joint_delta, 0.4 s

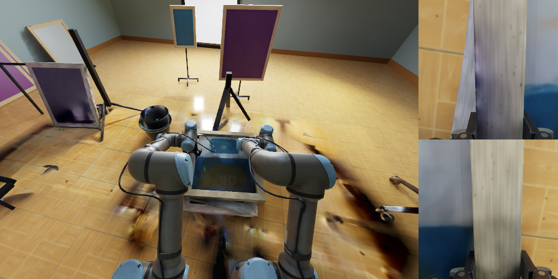R joints -94 -129 -86 -57 91 1, 672 -409 176, -1 0 -100, -9 -100 0, 46. L joints -94 -133 -79 -60 91 0, 707 54 179, 0 0 -100, -8 -100 0, 46. Camera -59 -42 1145, 70 -2 -71, -1 -100 2

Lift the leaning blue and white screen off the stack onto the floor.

R482505492504499482460 L483505491503499483459
